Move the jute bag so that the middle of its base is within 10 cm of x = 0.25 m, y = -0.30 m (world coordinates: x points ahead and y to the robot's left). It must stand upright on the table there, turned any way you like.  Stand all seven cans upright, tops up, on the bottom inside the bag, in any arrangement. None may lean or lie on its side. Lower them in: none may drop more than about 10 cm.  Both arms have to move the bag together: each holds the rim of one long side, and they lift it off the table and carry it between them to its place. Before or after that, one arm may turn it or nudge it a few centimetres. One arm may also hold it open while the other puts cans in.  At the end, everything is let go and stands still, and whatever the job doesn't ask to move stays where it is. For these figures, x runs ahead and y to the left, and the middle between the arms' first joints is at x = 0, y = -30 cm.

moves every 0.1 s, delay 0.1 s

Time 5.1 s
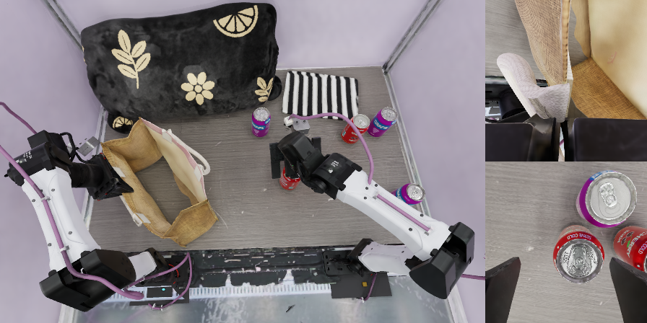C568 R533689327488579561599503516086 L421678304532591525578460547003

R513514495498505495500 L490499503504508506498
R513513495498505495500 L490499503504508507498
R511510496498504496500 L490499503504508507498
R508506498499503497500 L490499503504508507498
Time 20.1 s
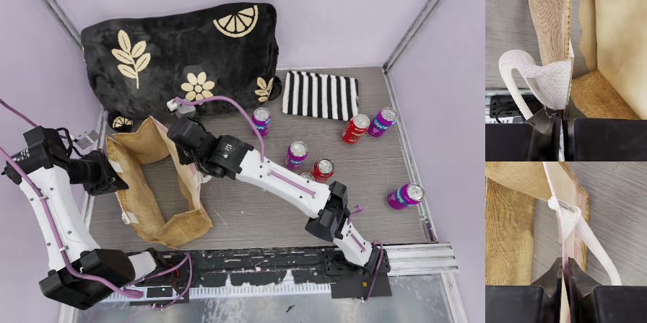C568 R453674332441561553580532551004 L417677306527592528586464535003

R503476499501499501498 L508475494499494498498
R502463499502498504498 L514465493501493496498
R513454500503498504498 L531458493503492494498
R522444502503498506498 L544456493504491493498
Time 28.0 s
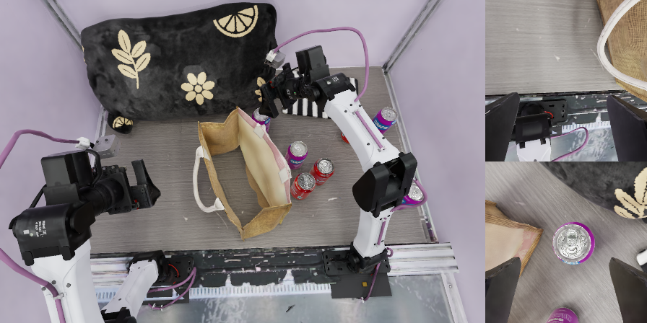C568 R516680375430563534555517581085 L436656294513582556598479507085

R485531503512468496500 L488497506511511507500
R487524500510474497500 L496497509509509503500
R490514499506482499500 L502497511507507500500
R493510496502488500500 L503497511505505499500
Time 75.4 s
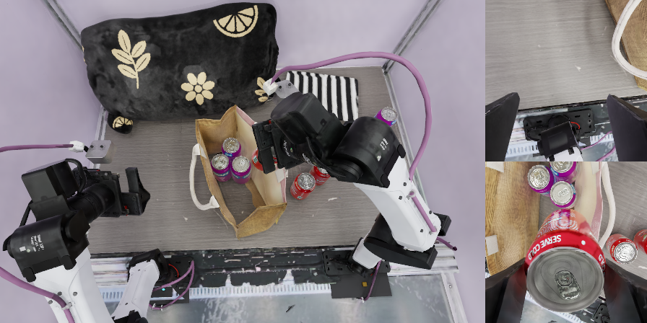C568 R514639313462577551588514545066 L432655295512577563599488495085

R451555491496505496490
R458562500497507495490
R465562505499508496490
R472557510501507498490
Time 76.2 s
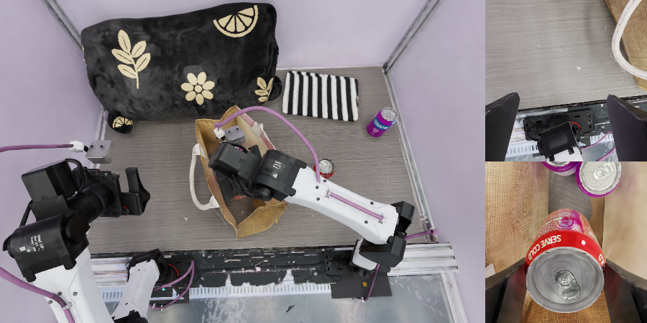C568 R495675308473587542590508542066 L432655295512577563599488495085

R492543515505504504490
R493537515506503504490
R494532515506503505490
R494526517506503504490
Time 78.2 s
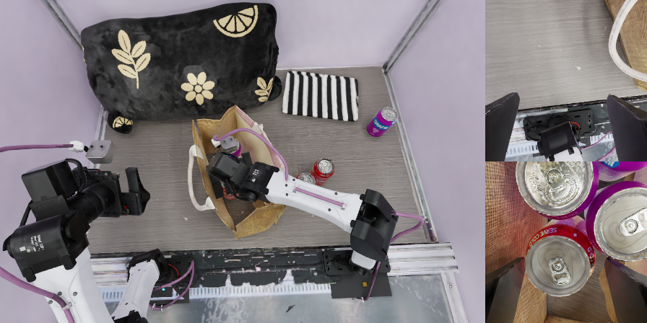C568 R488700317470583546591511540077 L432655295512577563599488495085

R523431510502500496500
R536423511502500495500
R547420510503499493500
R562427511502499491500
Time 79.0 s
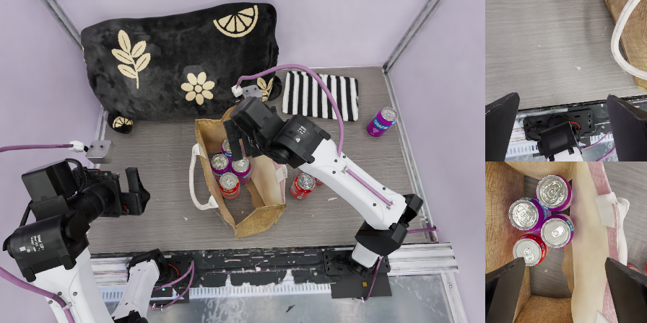C568 R506661333473578556593507536079 L432655295512577563599488495085

R590492514489502491505
R586501513488502493500
R582507513487502495500
R578511512488502497500
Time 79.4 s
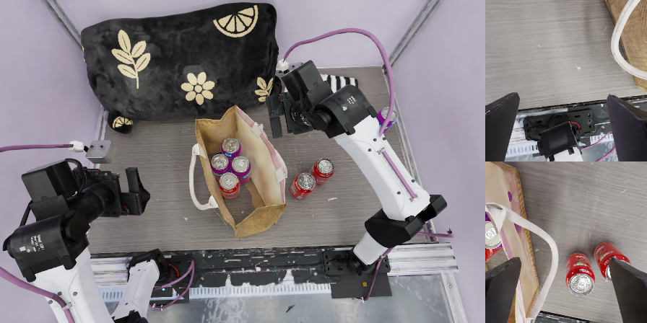C568 R534659345485584553597501525085 L432655295512577563599488495085

R575516511488501498500
R572523511487501499500
R570529512486501499500
R568535514486501500500
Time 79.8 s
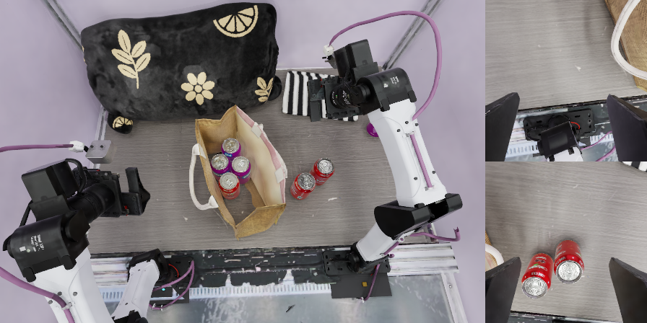C568 R560662354492587549599500515085 L432655295512577563599488495085

R566541517486501500500
R565542518487501501500
R565539519490502501500
R564536522493502502500
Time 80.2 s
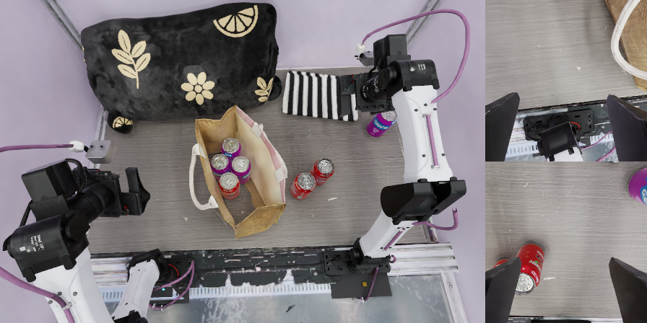C568 R584673362498592539600499506085 L432655295512577563599488495085

R565532524496502502500
R563528525499502502500
R561528524500502502500
R549524519
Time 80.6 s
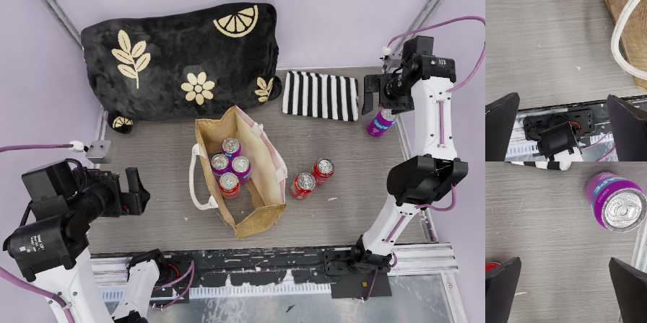C568 R606685370502594534600498498085 L432655295512577563599488495085

R538520516501499502500
R525513511501498503500
R517509509501498503500
R507503506501498503500
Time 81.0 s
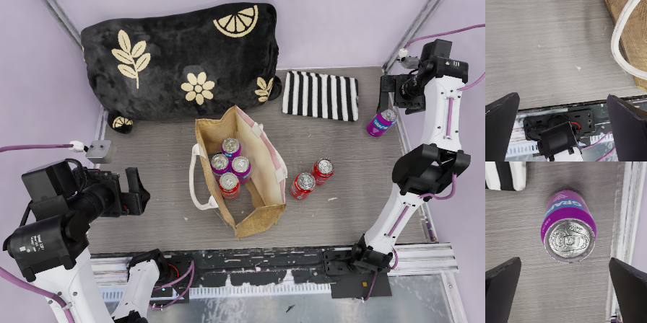C568 R621692375504594535600498495085 L432655295512577563599488495085

R501502503500498503500
R496501499499497504500
R495500499499497504500
R494501498499498504500
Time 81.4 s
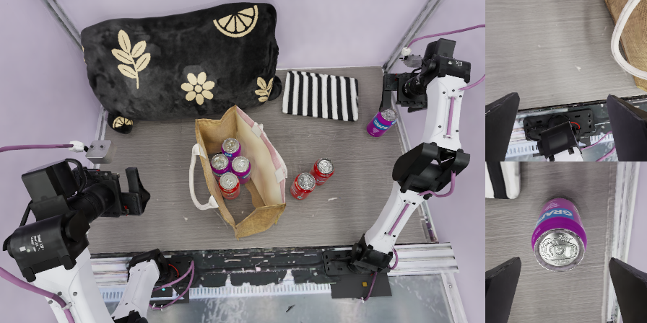C568 R623692377504593536600497495085 L432655295512577563599488495085

R495502497498498504500
R495502496498498503500
R496502496498499503500
R497502495
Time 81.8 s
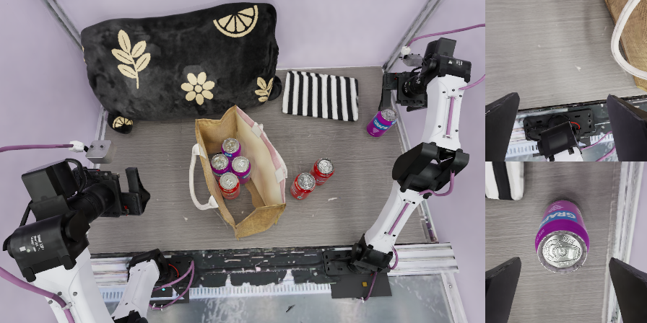C568 R622692378502593537600499497085 L432655295512577563599488495085

R498501496
R500501498
hold
hold
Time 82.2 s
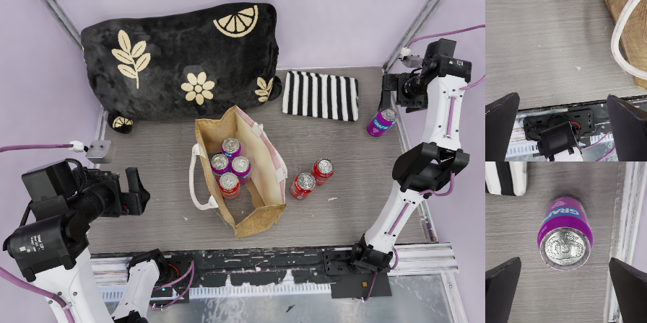C568 R621692377500594535600501497085 L432655295512577563599488495085

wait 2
R500507499
R500515499
R500525499
R501524500
R503513505506500497500
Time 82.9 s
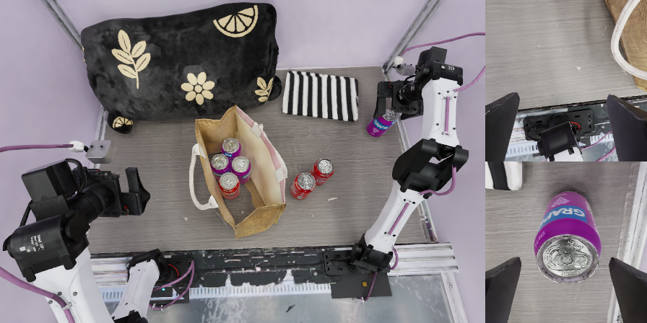C568 R621702374498596528600503497085 L432655295512577563599488495085

R504504509509500496500
R505495511510500496500
R504492510509500496500
R504488508508500496465
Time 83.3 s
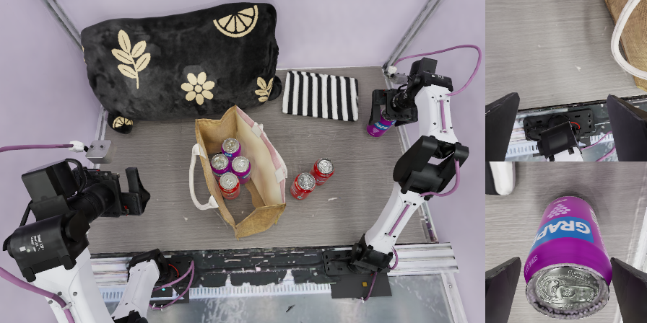C568 R621710374498596529600503497085 L432655295512577563599488495085

R503486506507500497465
R502484504506500497474
R502484504506500497486
R502484504506500497485
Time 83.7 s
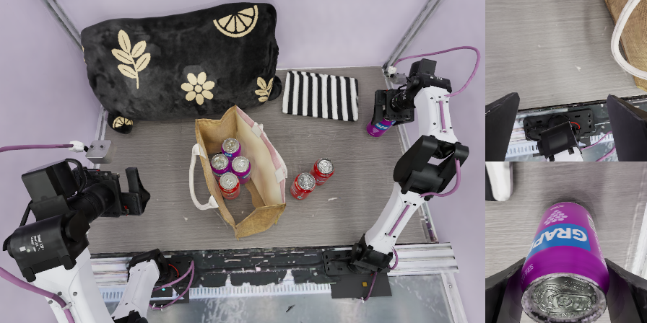C568 R621711375499595530600502497066 L432655295512577563599488495085

R502484504506500497485
R502476504505500498490
R502469504505500498490
R501454504504500498490
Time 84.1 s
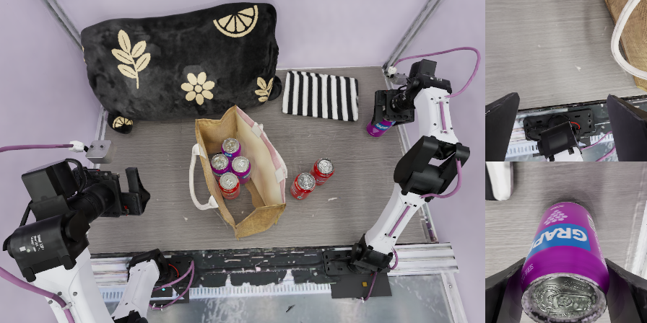C568 R621710374499595531600502497066 L432655295512577563599488495085

R500439504505500498490
R490423498505499498490
R478422489504498499490
R460430474500496500490
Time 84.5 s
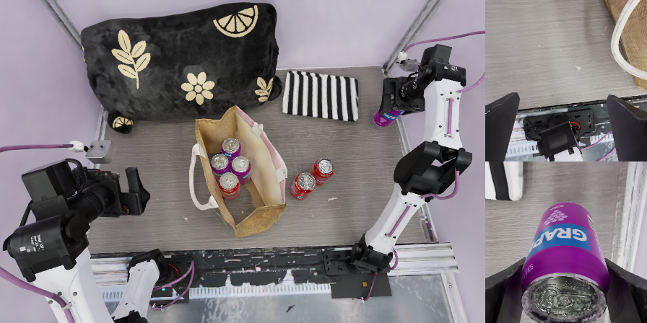C568 R622694377501593538600500497066 L432655295512577563599488495085

R446432465498495501490
R435431460500493501490
R432429460503494501490
R432434458506494502490
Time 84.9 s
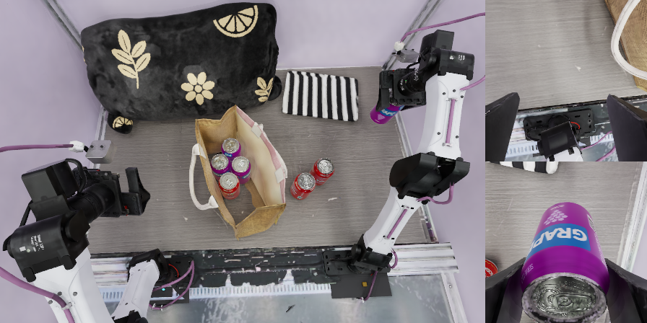C568 R608677369498593536600500505066 L432655295512577563599488495085

R433441456506495503490
R432450457506495504490
R432460457504495504490
R431467459504495505490
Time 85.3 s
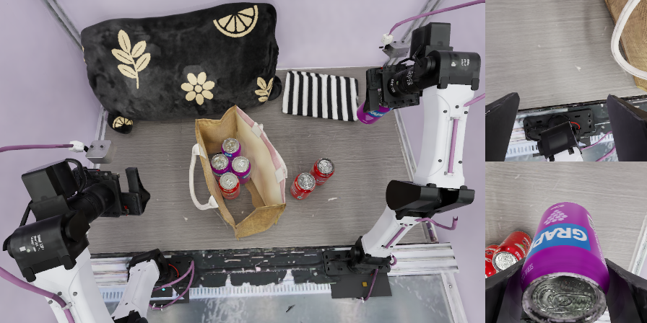C568 R588658356492589544599501515066 L432655295512577563599488495085

R431471461504494506490
R432472461505494506490
R433471461507494507490
R433472461507495508490
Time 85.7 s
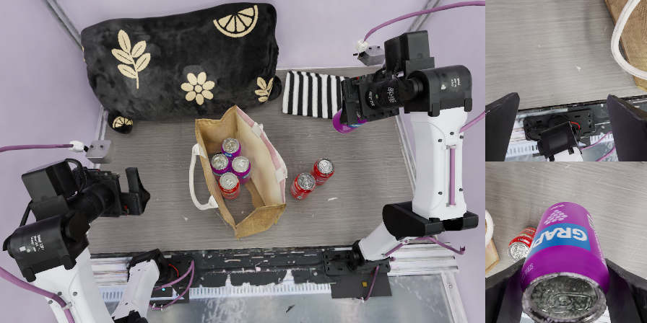C568 R566647342482586548596505527066 L432655295512577563599488495085

R432474462507495508490
R431477464506495509490
R430479466506495509490
R434482471506497508490
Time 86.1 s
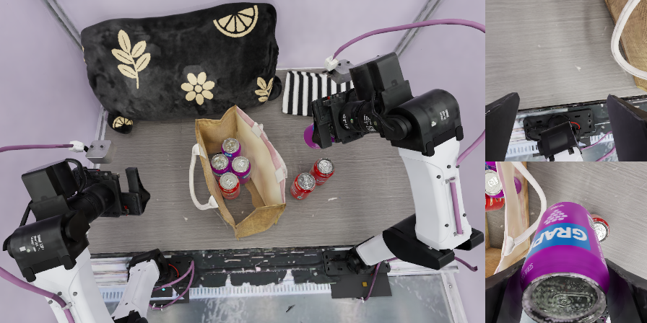C568 R545641326470582548591509541066 L432655295512577563599488495085

R439483474506498508490
R453486484505502506490
R464491493504504505490
R478496504503506503490
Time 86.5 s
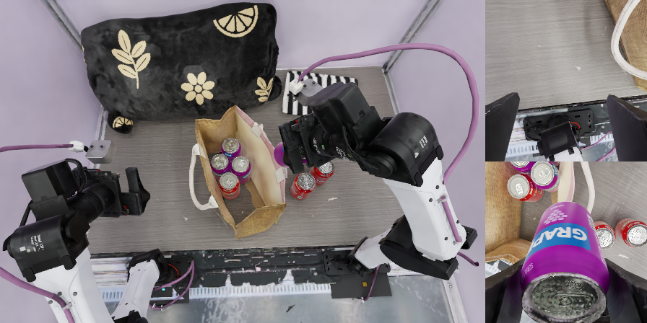C568 R528637313461579547585513550066 L432655295512577563599488495085

R486499510503507502490
R490499512503506501490
R490499512503505501490
R490499511502504501490
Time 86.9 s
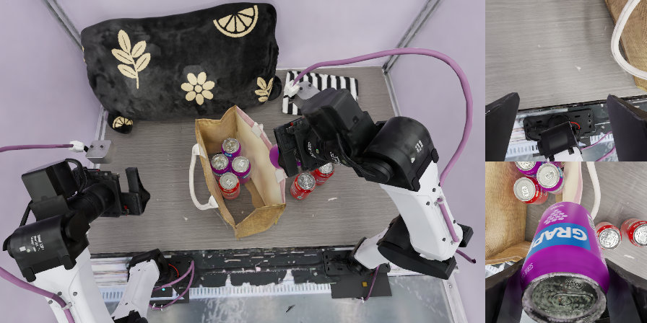C568 R526637312462579548587513548066 L432655295512577563599488495085

R489499511502503502490
R490499510502503502490
R493497507502502502490
R495494505503501503490
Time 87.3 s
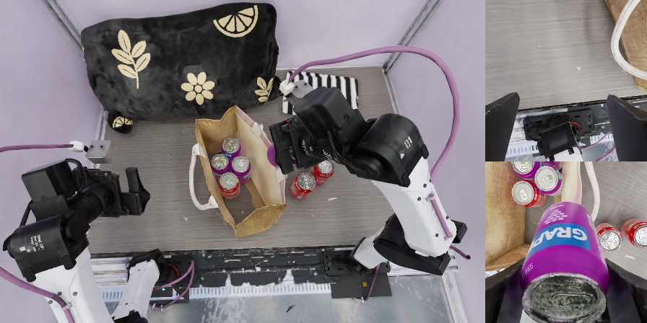C568 R524638314464580549588512546066 L432655295512577563599488495085

R497493503503500503490
R498496502
R500497501
hold
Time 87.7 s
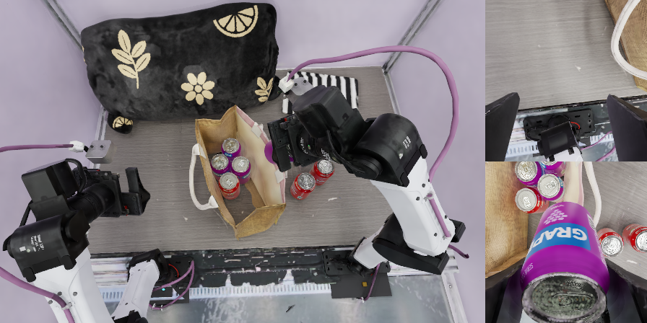C568 R523637315462578551588513545066 L432655295512577563599488495085

R502500499
R502500498
R502500498
R502500498
R502500498
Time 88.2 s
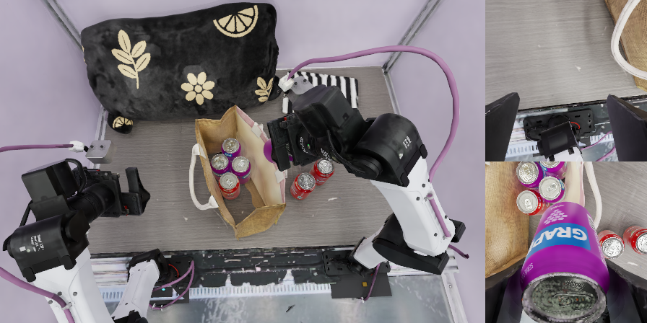C568 R523636315462577551588514545066 L432655295512577563599488495085

R502500498
R502501498
R501502499
R501502499
hold
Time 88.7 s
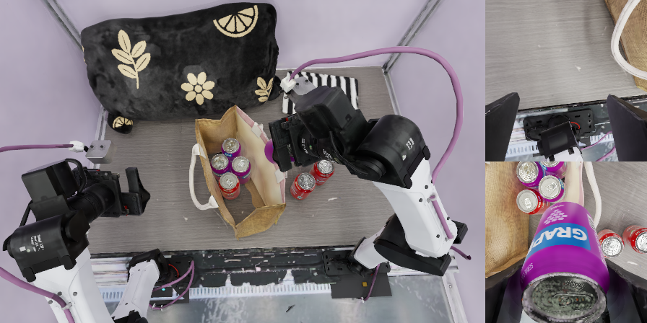C568 R523636315462577551588514545066 L432655295512577563599488495085

hold
R493505497499499498490
R486509493
R472523486497499495490
R460536482495499492490
R456550484494502488490
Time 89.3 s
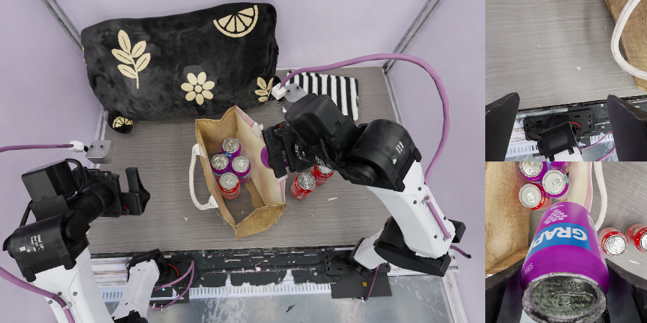C568 R519639311462579549587511549066 L432655295512577563599488495085

R456560489493505485490
R463569498494508482490
R470573502494509480490
R481569505496509482490
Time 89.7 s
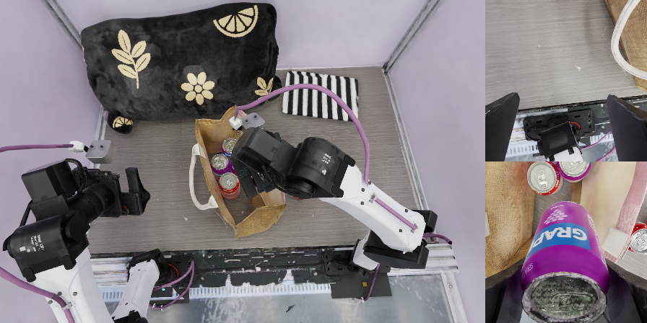C568 R507656305473587542586503550066 L432655295512577563599488495085

R488563506498508485490
R496559509500507490490
R499556512501505493490
R500555514502504496490
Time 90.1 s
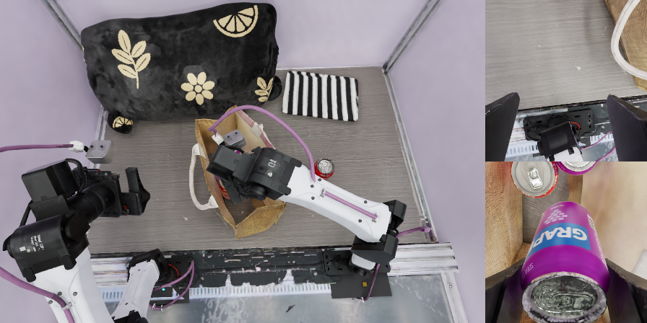C568 R502676305487591538588493547066 L432655295512577563599488495085

R501548515503503499490
R501539515504503501490
R502532516504503501490
R502524516504502501490
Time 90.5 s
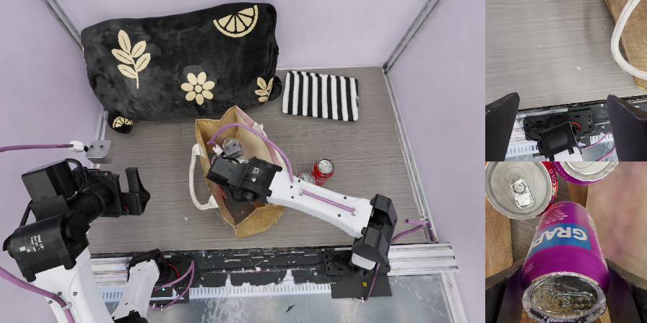C568 R502695307491592537589490545066 L432655295512577563599488495085

R502520515504501501490
R503519516504500500490
R502518516503500499490
R502515515
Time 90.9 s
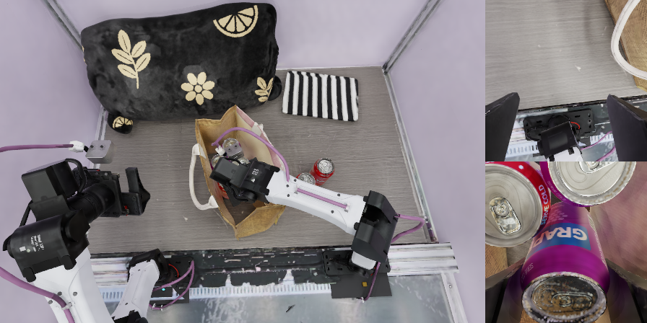C568 R502702310490592539589492544066 L432655295512577563599488495085

R502514514
R502513511501500498514
R501512509501500498511
R501510508501501498510
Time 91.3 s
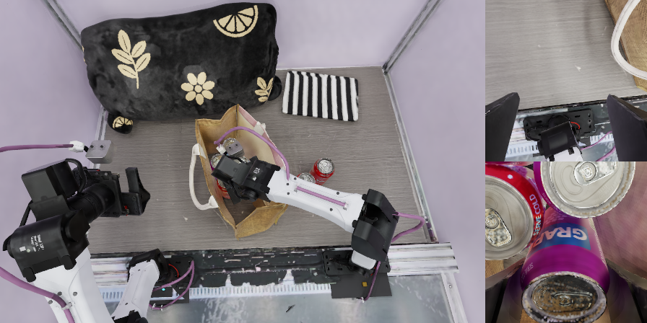C568 R501704313487591540589493544071 L432655295512577563599488495085

R507512503499501495500
R509513501499501494500
R509513501499501494500
R507504501499501494500
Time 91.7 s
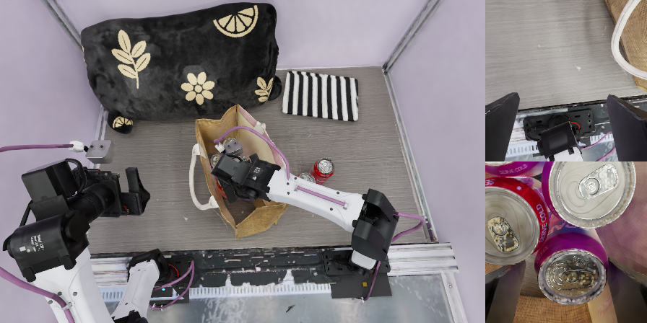C568 R500703314485590542589494545077 L432655295512577563599488495085

R505496501499501494500
R503482500499501495500
R501469500499502495500
R501445500501504499500
R503429497502507501500
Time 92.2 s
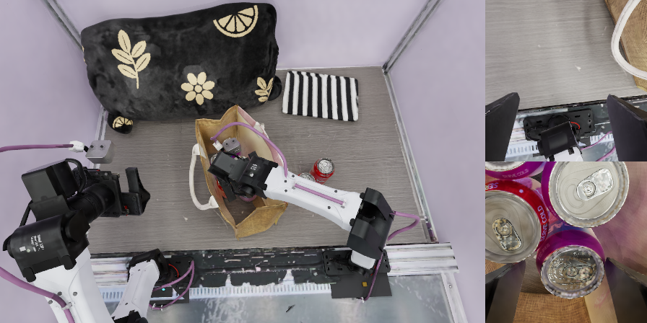C568 R499699315488590541589491544077 L432655295512577563599488495085

R514418494503512504500
R527418490502517504500
R546426488500525505500
R557429487499531508500
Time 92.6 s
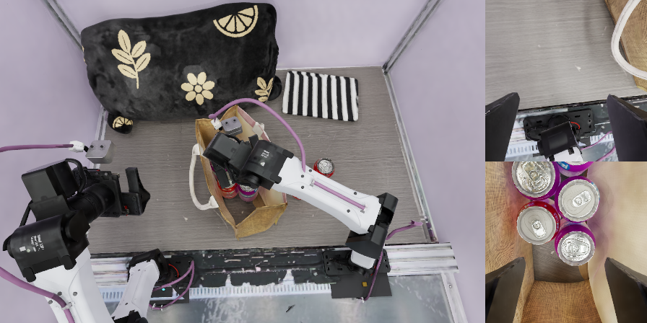C568 R496674317481585549593500536077 L432655295512577563599488495085

R568447489496539509507
R574460490495544511507
R574483490492547511508
R569499489490548510500
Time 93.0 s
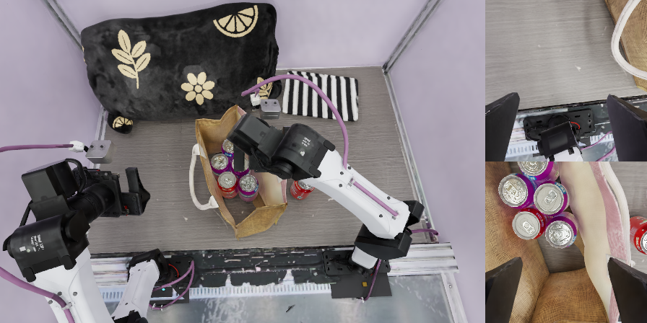C568 R511658319488583554599513503083 L432655295512577563599488495085

R564521488487549508500
R557534489485549506500
R551546488483548504500
R547551486482548504500
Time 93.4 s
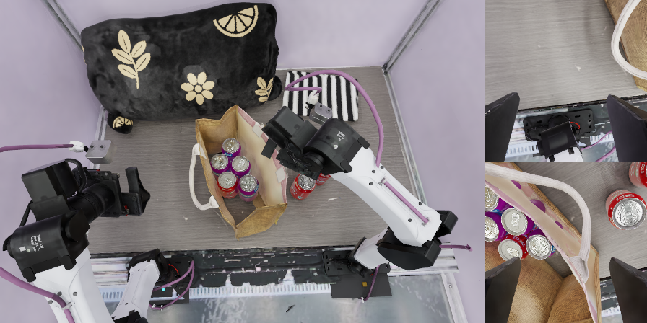C568 R529663320505588548588519457085 L432655295512577563599488495085

R540556483481547504500
R535559481480546504500
R525555480480539503500
R518548481482533503500
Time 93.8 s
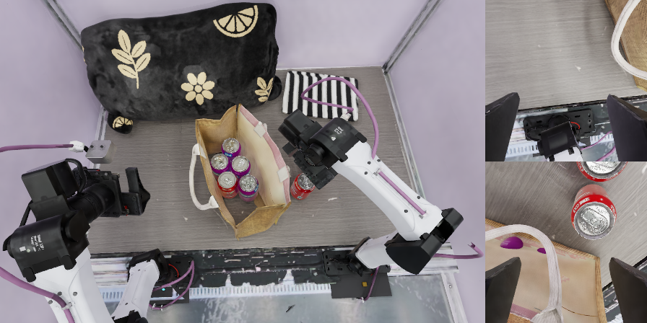C568 R543680320521594528560511421085 L432655295512577563599488495085

R511534485487526502500
R509528485488520501500
R506518485490514500500
R504511485491509500500
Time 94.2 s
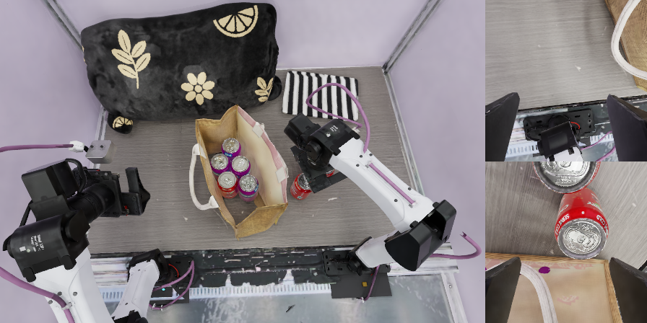C568 R546690320523596516539506408085 L432655295512577563599488495085

R503506484492505499500
R504505484492503498500
R505505483491503498500
R505505482491503497500
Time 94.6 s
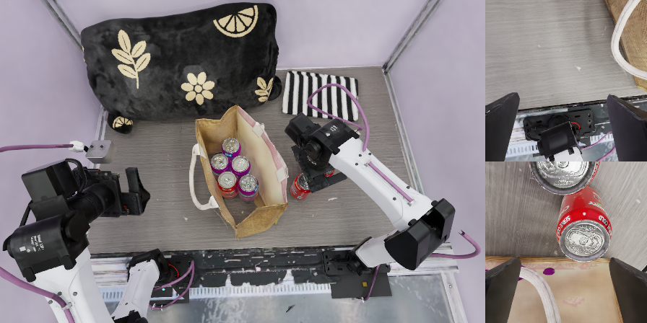C568 R546691320522596515535506407085 L432655295512577563599488495085

R506505483491502497500
R506504485492501497500
R506502488494500497500
R504500492497500498500
